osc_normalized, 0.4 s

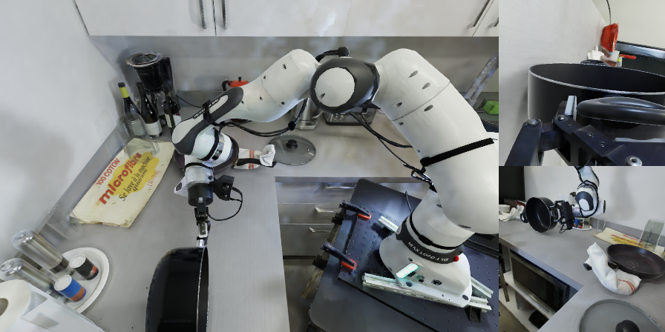R 502 290 176, -62 73 -28, -26 15 95, 85. Camera 225 505 760, 38 -63 -68, -86 -52 0

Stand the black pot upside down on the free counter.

[-0.153, -0.050, -0.008, 0.171, -0.305, 0.118, -0.02]
